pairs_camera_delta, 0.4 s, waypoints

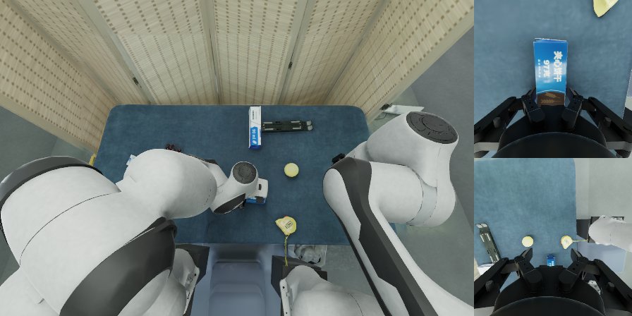R 288 89 587, -2 42 91, -14 90 -42, 85. L 25 166 849, 1 38 92, -13 92 -38, 70. Camera 874, -1 -38 -93

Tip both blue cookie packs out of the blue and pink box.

L: position x=-1 y=-2 z=+2 rotation rx=+0.2 ry=-0.1 rz=+0.0 grip=+1
